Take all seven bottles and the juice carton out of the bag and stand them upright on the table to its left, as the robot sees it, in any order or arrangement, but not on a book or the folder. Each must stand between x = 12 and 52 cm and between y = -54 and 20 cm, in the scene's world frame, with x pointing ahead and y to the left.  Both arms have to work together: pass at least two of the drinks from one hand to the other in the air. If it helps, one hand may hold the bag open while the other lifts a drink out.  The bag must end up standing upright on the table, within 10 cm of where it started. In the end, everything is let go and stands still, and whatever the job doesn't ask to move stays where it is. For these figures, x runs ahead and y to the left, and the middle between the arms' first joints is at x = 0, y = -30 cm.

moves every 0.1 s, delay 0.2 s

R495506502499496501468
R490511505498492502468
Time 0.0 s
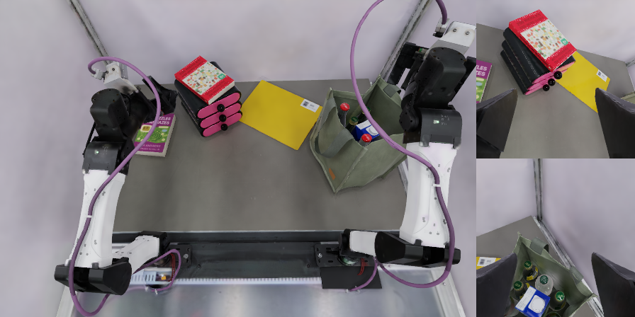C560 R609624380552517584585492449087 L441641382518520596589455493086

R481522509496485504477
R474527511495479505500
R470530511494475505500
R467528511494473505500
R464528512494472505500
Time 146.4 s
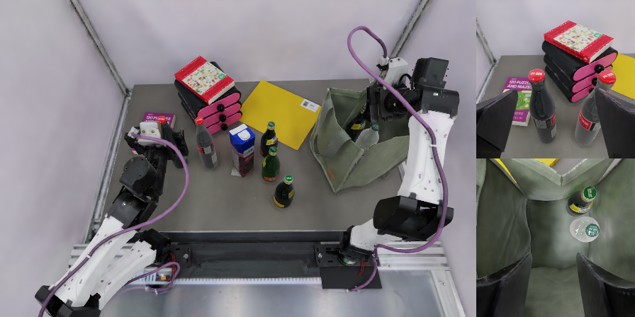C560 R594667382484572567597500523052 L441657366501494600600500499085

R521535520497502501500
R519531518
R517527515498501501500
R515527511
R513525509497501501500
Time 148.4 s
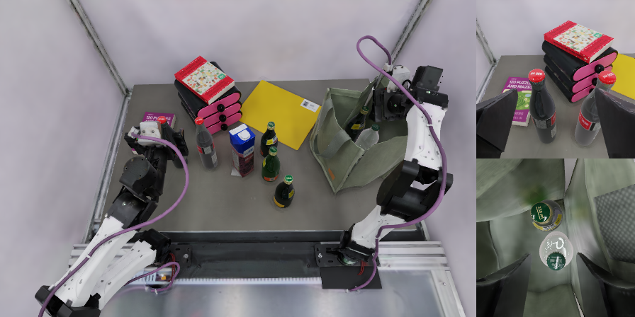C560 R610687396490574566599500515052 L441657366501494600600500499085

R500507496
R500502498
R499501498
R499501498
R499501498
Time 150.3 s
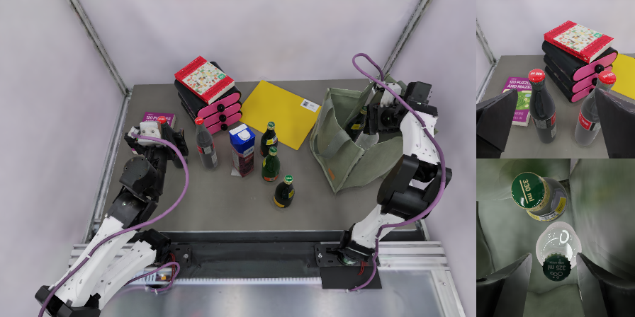C560 R610703393488579559599504515052 L441657366501494600600500499085

R502497509506500498500
R502495508506500498500
R501493507505500499500
R501492506505500499500
R500492506504500499500
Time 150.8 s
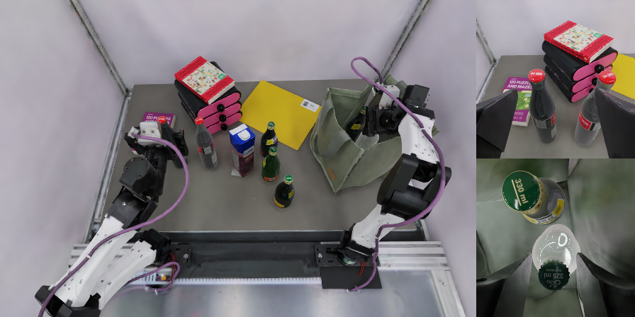C560 R610705393489579561599503515052 L441657366501494600600500499085

R500492506504500499500
R500491505504500499500
R500492505504500499500
R500492504504499499500
R499493502
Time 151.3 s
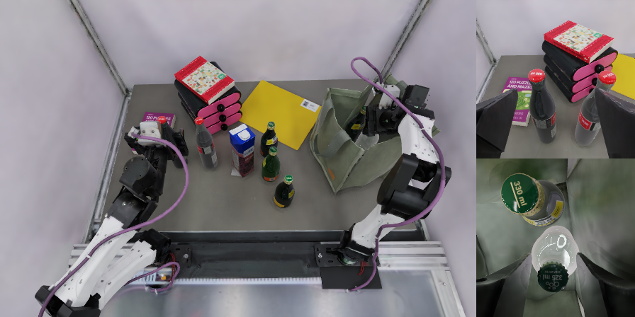C560 R610705394489578562599502515052 L441657366501494600600500499085

R499494501
R499497500
hold
R499502499
R499502499
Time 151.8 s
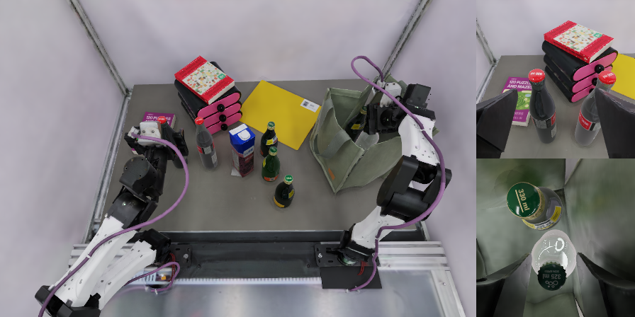C560 R611703395490576564599501515052 L441657366501494600600500499085

hold
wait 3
R500501499499500500460
R500501499499500500460
R500501499499500500460
R500503498498501500471
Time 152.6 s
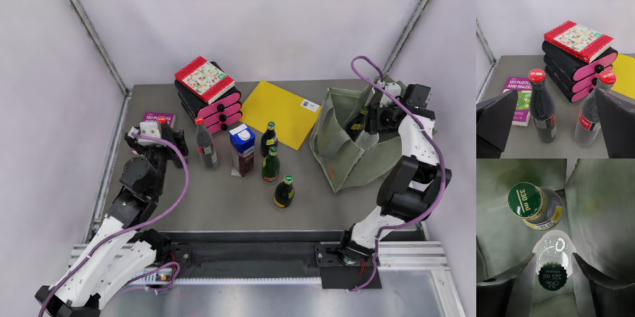C560 R610703395489575565599501516036 L441657366501494600600500499085

R500503498498501500471
R500503498498501500471
R501495498
R500488498
R499471495
R499454494500501500490
R497433494506500500490
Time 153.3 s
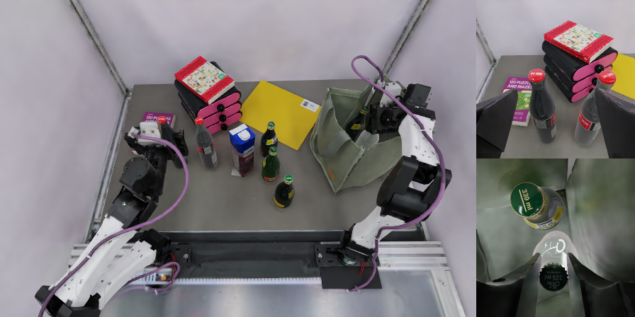C560 R610702394489577563599502516030 L441657366501494600600500499085

R496416496512500499490
R497428499513500498490
R492421494516500499490
R487414491518499500490
R489426494517499501490
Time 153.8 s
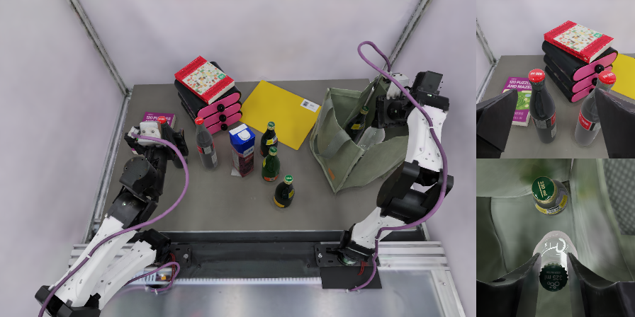C560 R609689390488579561599503515030 L441657366501494600600500499085

R485416495520499501490
R482412494523499502490
R484426496520499502490
R479417495523498502490
R476412493525498502490
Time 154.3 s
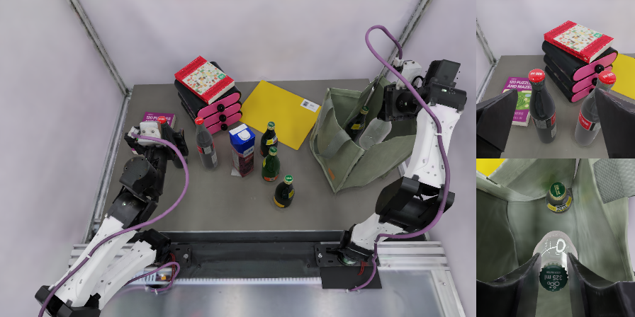C560 R605669385488572568599503514030 L441657366501494600600500499085

R479424497522498501490
R475416496525498501490
R470411494527497502490
R473423497524497502490
R468416495527496502490
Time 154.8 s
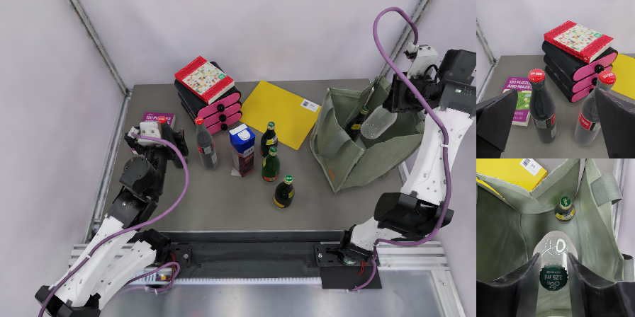C560 R601652382488564576599503513030 L441657366501494600600500499085

R475432497523496501490
R470423495525497501490
R462417494528497501490
R468425495526497500490
R464421494528498500490
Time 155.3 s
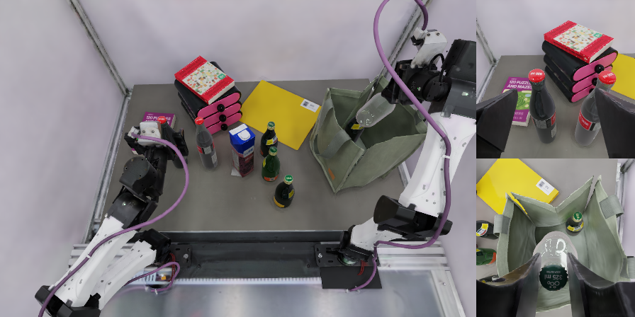C560 R593639380485555583599505514030 L441657366501494600600500499085

R466428493526500501490
R462430494526501500490
R460433494526500501490
R461437494525502502490
R464438496526504502490
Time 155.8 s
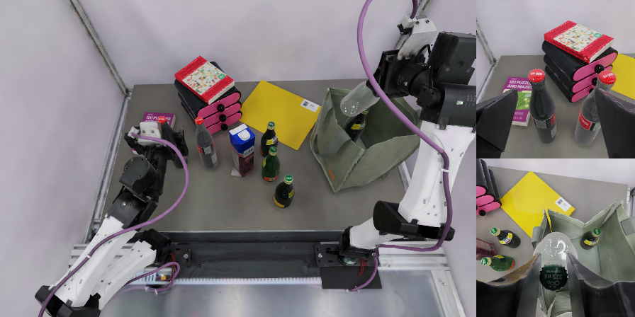C560 R577627377479546586598504521030 L441657366501494600600500499085

R463438498526505502490
R477439501526506504490
R479443505525507506490
R478447509524508507490
R478448510523508506490
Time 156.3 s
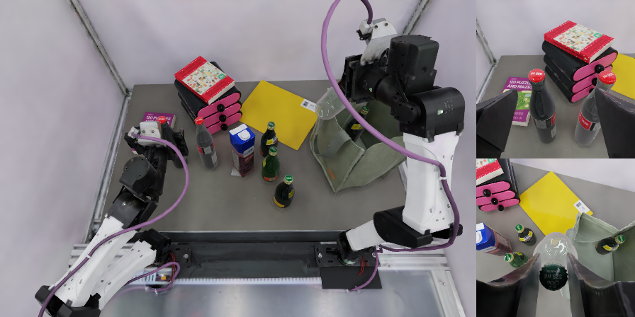C560 R559626373475545585596500528030 L441657366501494600600500499085

R470458512520505508490
R473469517517506509490
R478483522514507508490
R480494524512507508490
R485490522512506510490
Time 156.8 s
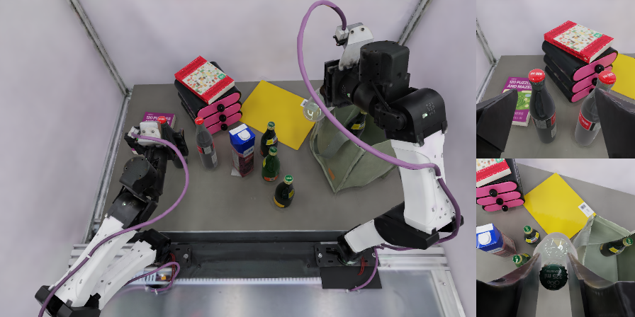C560 R548628372476546586596495529030 L441657366501494600600500499085

R491486519514506511490
R494481518516506512490
R494485518516505512490
R495476517517505512490
R496480520517504512490
